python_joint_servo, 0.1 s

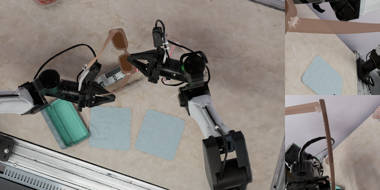R joints 32 128 77 51 -62 47, 381 8 183, -6 100 0, 68 4 -73, 3. L joints -40 108 36 64 40 -39, 259 36 134, 15 -98 -12, -69 -19 70, 0. Camera 165 -94 1125, 13 4 -99, 31 -95 0
right.servo_j([0.554, 2.238, 1.351, 0.888, -1.085, 0.817])
right.gripper.move(0.003)
left.servo_j([-0.705, 1.885, 0.622, 1.120, 0.705, -0.684])
left.gripper.move(0.000)

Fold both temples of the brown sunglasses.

right.gripper.move(0.000)
left.servo_j([-0.710, 1.916, 0.642, 1.269, 0.673, -0.816])
